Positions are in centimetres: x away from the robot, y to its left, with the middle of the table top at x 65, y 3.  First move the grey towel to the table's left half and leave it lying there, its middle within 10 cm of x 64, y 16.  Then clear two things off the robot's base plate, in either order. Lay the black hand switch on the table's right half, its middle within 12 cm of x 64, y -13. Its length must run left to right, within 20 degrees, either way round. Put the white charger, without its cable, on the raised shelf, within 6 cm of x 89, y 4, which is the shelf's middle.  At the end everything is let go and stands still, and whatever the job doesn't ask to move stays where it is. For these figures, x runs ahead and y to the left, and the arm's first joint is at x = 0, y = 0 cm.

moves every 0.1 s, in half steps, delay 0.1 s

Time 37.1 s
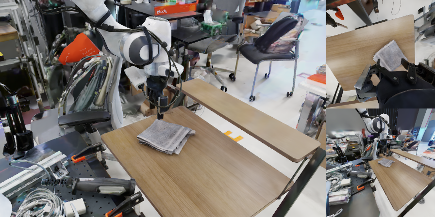C532 R497638456496600497460501592078e431499394

R456454409500508498500
R454454407501508496500
R451456398503508496500
R459460416503506496500
R459460414503506496500
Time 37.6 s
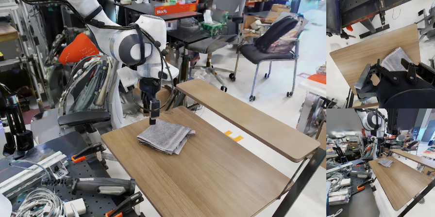C532 R491633442494600495467503594078e427491386

R458458411503508496500
R455458403503508496500
R461462418505506495500
R457462417505506495500
R454462413505508495500
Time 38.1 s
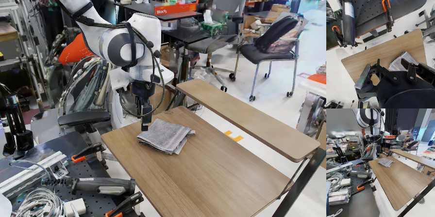C532 R486630428492599493473504596078e423485377

R451462404505510495500
R458466422505506495500
R457464419505506497500
R455464415505508497500
R453462405505508497500
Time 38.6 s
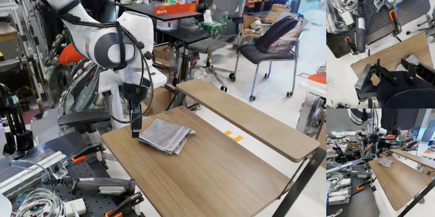C532 R481626415492599492480506598078e418480367

R457466419506506497500
R453468419506506497500
R449470414505508497500
R444472405505508497500
R450476422504506499500
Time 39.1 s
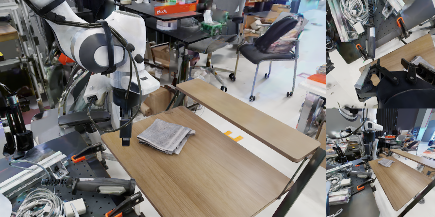C532 R476623401491599492486507599078e413476355

R448484422504506499500
R448490424504504499500
R450498424504504499500
R453498431
R461496448505500497500
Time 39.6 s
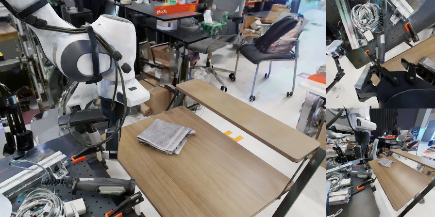C532 R470623387489599492492507599078e407475346

R466504465505498495500
R471510476507498495500
R476514481507498495500
R480516483507496495500
R484516486505496493500
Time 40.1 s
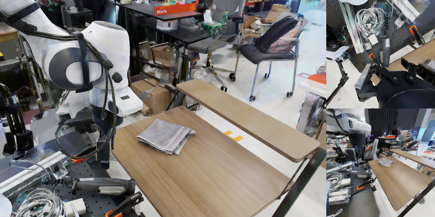C532 R466624381488599492494507600078e405474342

R486518486505494493500
R488520486505494495500
R488520486505496495500
R489514488505494495500
R491510491505494495500
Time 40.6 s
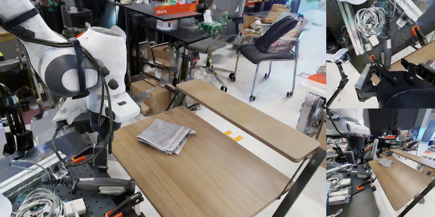C532 R465627380489599492494507600078e406474343

R491506493505494495500
R493504493505494495500
R493504493505494495500
R493502495505494495500
R491502495505494497500
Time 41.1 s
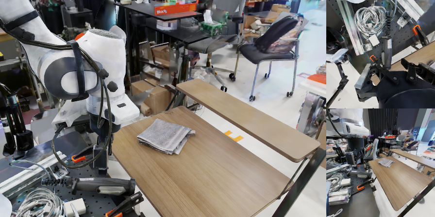C532 R465628379489599492494507600078e406474343

R492498499505496497500
R496494501504496499500
R497492504
R499494504
R500496502
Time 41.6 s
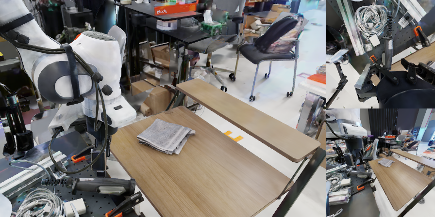C532 R464628379491599494492505600078e405474342

hold
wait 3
R496522497
R495542495
R493566495
R495580493
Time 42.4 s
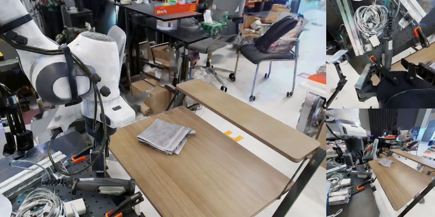C532 R463629379491599495491504600078e406475343

R497582494
R501576496
R502566498
R506554499
R508544501
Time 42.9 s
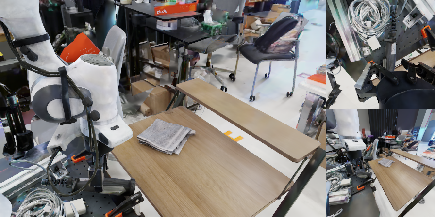C532 R461641377490599496492503600078e416477355

R512536502
R514528502
R516526502
R516526500
R516528498
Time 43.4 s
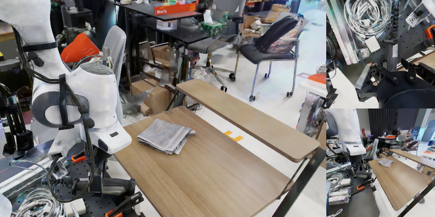C532 R460645377490599495491504600078e421479361

R516526498
R514522498
R516516500
R516512500498500498460
R516510502498500498460
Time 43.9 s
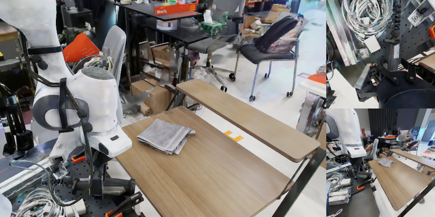C532 R460648377490599495491504600077e423480364

R514510502498502498460
R512510502498502498460
R508508501498500498460
R506508501498500498460
R506508501498500500460
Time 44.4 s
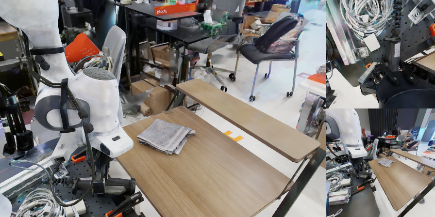C532 R461648377491599495492504600051e424481364

R500500500500500500460
hold
R500498500
hold
R498474500
R498448500
R504406503
R501368510502506502490
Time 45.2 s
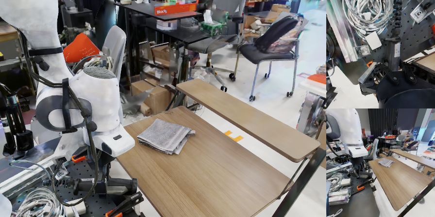C532 R463647376492599493490506599051e422480363

R529358522506522501490
R559362528508536499490
R579400527506544499490
R584440520502546500490
R575470514499542504490
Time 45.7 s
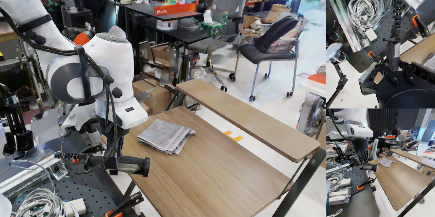C532 R474628381492600497503503600051e411475348

R573492514497542506490
R579502515495542507490
R576504517495540507490
R580506519495542505490
R584506524495544505490
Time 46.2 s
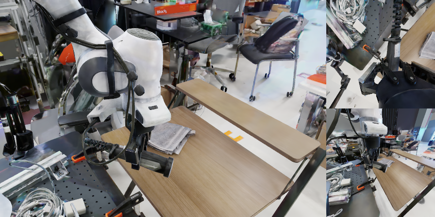C532 R491628384492600500529502596051e419478357

R578504523497542506490
R579506525497542506490
R581510527497542508490
R575508525499540508490
R579512525499542508490
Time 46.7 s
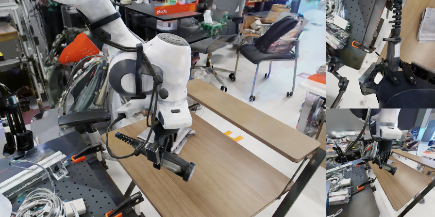C532 R505631387492600501548502588051e428484367

R584514524499544506490
R580512523499542506490
R581514525499544506490
R583516526501546506490
R579514525501544506490
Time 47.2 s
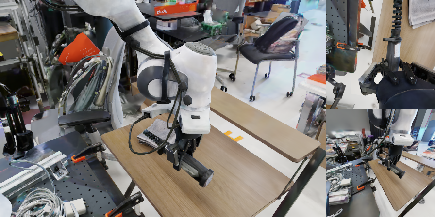C532 R520637391493600503567503574051e438492376

R579518525501540506490
R581522525501536506490
R585526528501536506490
R564514521501528506490
R556524518501520504490
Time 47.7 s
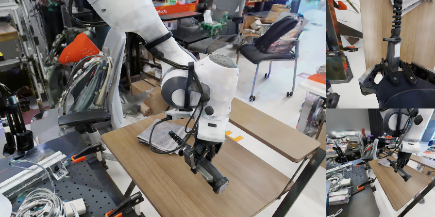C532 R534646395493600504581503559051e448504382

R552532519501512504490
R554542520503510505490
R546528516503508505490
R539530513501508504490
R531526512501508504490
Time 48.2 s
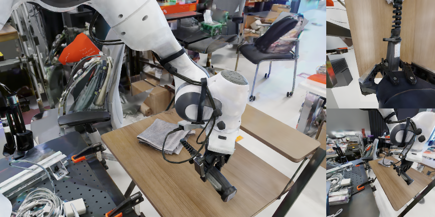C532 R541657397493600504583504556051e456515385

R525522511501508504490
R523516511504508503490
R521498509504508503490
R519492509502506500490
R519486507502506500490
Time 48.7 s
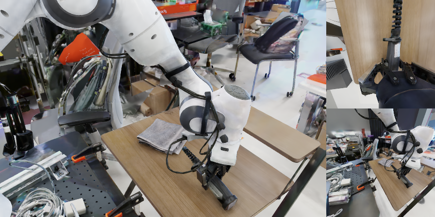C532 R543667398491600504583505556051e460524386

R517486508502506500490
R517486508502506500490
R517482506502506500490
R518482504502506500490
R516484504502506500490
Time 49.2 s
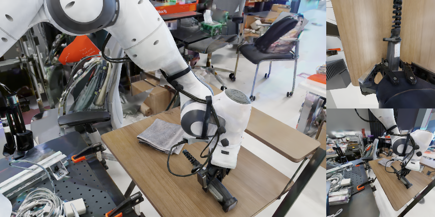C532 R544670398491599504583505556051e461526386

R514486504502506500490
R512490504502506500490
R512490504502506500490
R510490503502506500490
R510490503502506500490
R510490503502506500490
R510490503502506500490
R510490503502506500490
R510490503502506500490
R510490503502506500490
R510490503
R508490501
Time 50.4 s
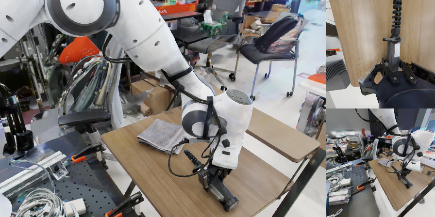C532 R544670398491599505583504555051e461527385

R508490501
R506490501500504500527
R506490501500504500527
R506490501500504500527
R504490501500504500526
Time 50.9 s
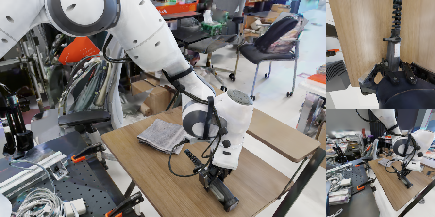C532 R545670399491599506584504555056e462527385

R502490500500502500517
R498492500500500502507
R496494499
R494494499
R494496499
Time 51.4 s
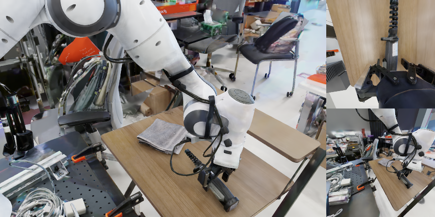C532 R546669399492599506584504553078e462527385

R492496499
R494496499
R496494499
R498494498
R498494498
R498496498
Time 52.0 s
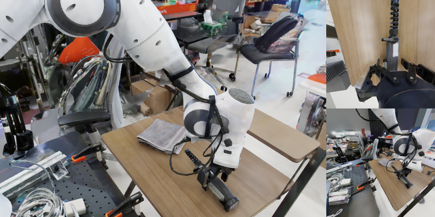C532 R546669399491599506584504554078e462527385

hold
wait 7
R498474500
R498444500
R490402497500494500500
R481368493500486500500
